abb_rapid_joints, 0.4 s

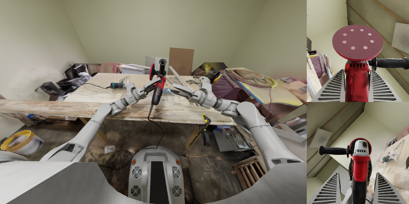R joints -72 -34 11 -100 74 -58 51, 352 -97 252, 37 92 15, 59 -11 -80, 91. L joints 61 26 10 -87 -82 42 -49, 407 -6 267, 36 -85 37, -57 11 81, 64. Base. Camera -103 27 552, 74 0 -67, 0 -100 0
T_ROB_R: MoveAbsJ [-72.2,-34.2,11.5,-100.2,74.0,-58.1,51.2], vmax, fine, tool0;
T_ROB_R: g_MoveTo 91.0;
T_ROB_L: MoveAbsJ [61.1,26.0,10.2,-87.3,-81.9,42.3,-48.6], vmax, fine, tool0;
T_ROB_L: g_MoveTo 64.1;
Set_base [0.0,0.0,0.0];

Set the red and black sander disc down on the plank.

T_ROB_R: g_MoveTo 92.5;
T_ROB_L: MoveAbsJ [61.2,25.7,10.1,-87.2,-81.8,42.0,-48.8], vmax, fine, tool0;
T_ROB_L: g_MoveTo 23.1;
